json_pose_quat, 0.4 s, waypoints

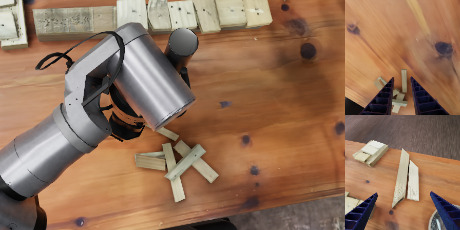R 533 -321 189, 76 21 -61, 27 -96 1, 103. L 296 81 60, 0 0 -100, 81 -58 0, 34. Camera 186 162 844, 12 -18 -98, -15 -97 16
{"right": {"position": [0.533, -0.321, 0.189], "rotation": [0.057, -0.888, -0.124, -0.438], "gripper": 0.103}, "left": {"position": [0.296, 0.081, 0.060], "rotation": [0.001, 0.890, 0.457, 0.001], "gripper": 0.034}}

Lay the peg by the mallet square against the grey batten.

{"left": {"position": [0.271, 0.038, 0.039], "rotation": [0.001, 0.890, 0.456, 0.001]}}
